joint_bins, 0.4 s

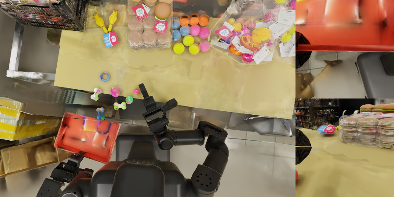R joints -37 -35 84 -134 -104 -64 -48, 433 2 80, 83 37 -42, -38 -18 -91, 0. L joints 81 8 46 -143 -56 -34 -50, 40 354 -80, 22 -7 -97, -93 29 -24, 3. Camera 306 -22 1044, 6 -1 -100, 1 -100 1

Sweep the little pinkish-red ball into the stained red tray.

127 143 132 142 154 112 107 0 136 151 118 121 128 152 131 0
